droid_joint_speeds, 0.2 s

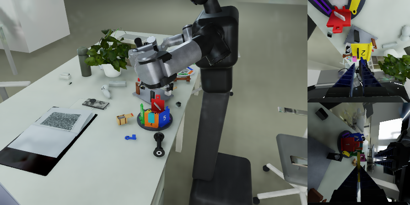R joints -44 -44 38 -65 -124 80 82, 346 -62 179, -28 87 -41, -6 41 91, 8. L joints -59 64 -59 -118 88 46 -63, 327 2 225, 7 -62 -78, 100 4 5, 22. Camera -52 1177 834, 25 -80 -54, -96 -29 0

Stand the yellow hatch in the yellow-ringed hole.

[0.03, -0.03, -0.02, -0.15, 0.08, -0.08, -0.23, 1.00, 0.13, 0.09, 0.05, 0.06, 0.21, -0.08, -0.02, 0.39]
